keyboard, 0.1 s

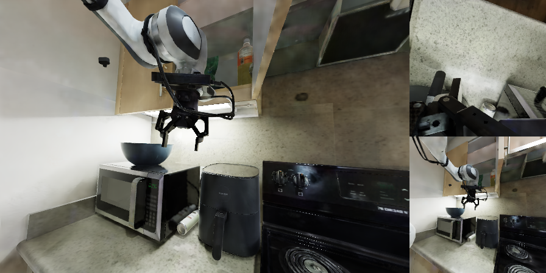R -69 11 362, -9 100 -3, -99 -8 11, 88. Camera 398, 0 -8 100, 100 -3 0

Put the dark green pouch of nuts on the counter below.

> d2 r9 w4 i2
